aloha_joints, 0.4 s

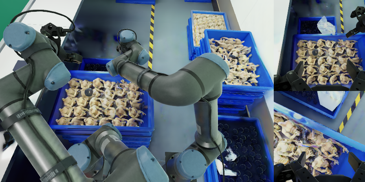R joints -49 -119 -90 -58 91 14, 582 81 694, 3 4 -100, 44 -90 -2, 88. L joints -46 -54 -111 -84 71 40, 375 312 1022, 47 -1 -88, 0 -100 1, 88. Camera -92 -14 1600, 50 2 -87, 5 -100 0
[-0.795, -0.949, -1.929, -1.473, 1.236, 0.698, 1.00, -0.856, -2.071, -1.579, -1.014, 1.583, 0.242, 1.00]

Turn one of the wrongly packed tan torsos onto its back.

[-0.795, -0.949, -1.929, -1.473, 1.236, 0.698, 1.00, -0.810, -2.199, -1.533, -0.984, 1.605, 0.242, 1.00]
